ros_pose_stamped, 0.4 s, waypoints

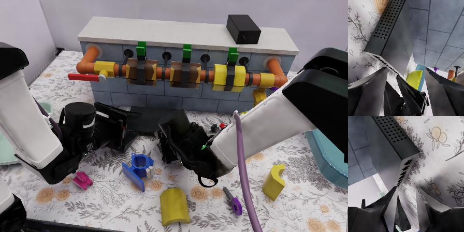R 308 66 23, 76 29 -58, -53 -25 -81, 31. L 321 142 55, 89 -29 -36, 33 -12 93, 61. Camera -113 2 519, 72 5 -69, 11 -99 4
right_pose: {position: {x: 0.3079, y: 0.0660, z: 0.0229}, orientation: {x: -0.743, y: 0.488, z: -0.269, w: 0.371}}
right_gripper: {position: 0.0307}
left_pose: {position: {x: 0.3214, y: 0.1418, z: 0.0547}, orientation: {x: 0.669, y: 0.479, z: 0.334, w: 0.459}}
left_gripper: {position: 0.0607}

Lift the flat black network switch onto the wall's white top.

right_pose: {position: {x: 0.3097, y: 0.0707, z: 0.0227}, orientation: {x: -0.738, y: 0.481, z: -0.270, w: 0.389}}
right_gripper: {position: 0.0318}
left_pose: {position: {x: 0.3214, y: 0.1418, z: 0.0547}, orientation: {x: 0.669, y: 0.479, z: 0.335, w: 0.460}}
left_gripper: {position: 0.0621}
